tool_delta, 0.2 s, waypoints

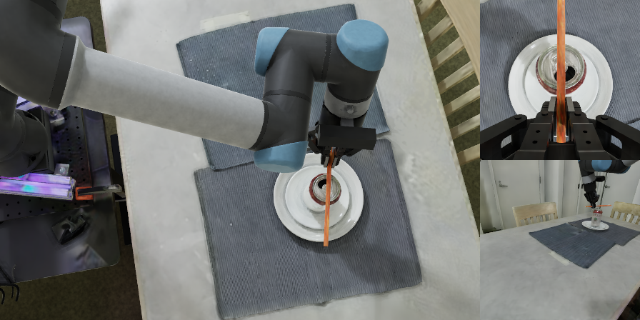R 175 962 216, -3 91 -41, -100 1 8, 8. Camera 1132, 0 98 22, 100 0 0

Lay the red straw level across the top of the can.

R499500501500500500493
